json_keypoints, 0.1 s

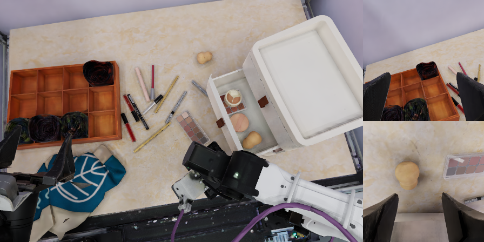R 184 -95 84, 10 16 -98, 88 45 16, 59. L 276 263 318, 94 -30 13, -29 -95 -15, 89. Camera 157 6 764, 23 -4 -97, -16 -99 0
{"right": {"points": [173.0, -114.0, 201.7, 149.8, -112.2, 77.5, 219.1, -76.9, 90.1]}, "left": {"points": [163.0, 299.1, 301.9, 260.7, 210.9, 309.5, 291.8, 314.3, 325.6]}}

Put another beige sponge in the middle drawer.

{"right": {"points": [174.7, -110.8, 192.0, 151.9, -109.1, 67.5, 223.5, -75.6, 80.7]}}
